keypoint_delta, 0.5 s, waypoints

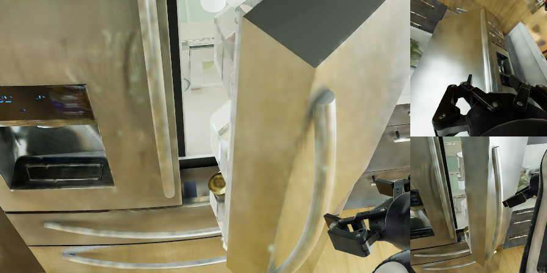R 203 791 353, -38 75 54, -83 -1 -56, 88. Camera 1414, 0 87 50, 100 0 0

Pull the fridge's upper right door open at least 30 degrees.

R502507499498504496501506491
